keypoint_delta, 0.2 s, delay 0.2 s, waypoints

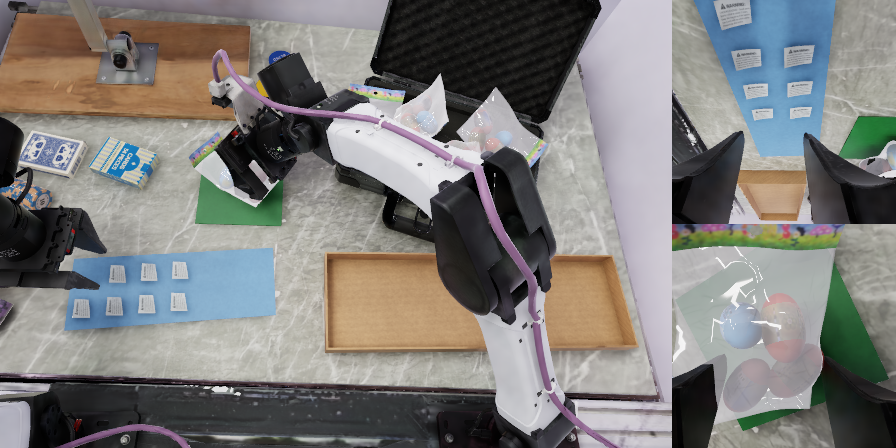R -78 666 379, -66 74 14, 44 22 87, 71. L -272 604 195, 7 100 -1, 1 1 100, 47. Camera 707, 8 91 41, 100 -9 0

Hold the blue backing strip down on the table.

R511471500491494487505502513 L520516509500499502500501502
